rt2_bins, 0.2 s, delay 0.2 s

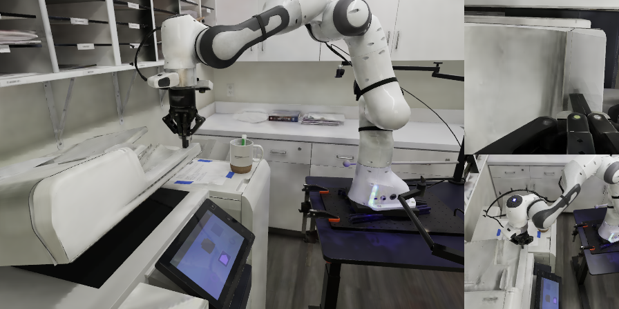R 618 211 172, -1 0 -100, -99 17 1, 0. Camera 390 1055 454, 10 -93 -35, -99 -10 -1

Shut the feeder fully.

0 125 128 112 128 128 128 254
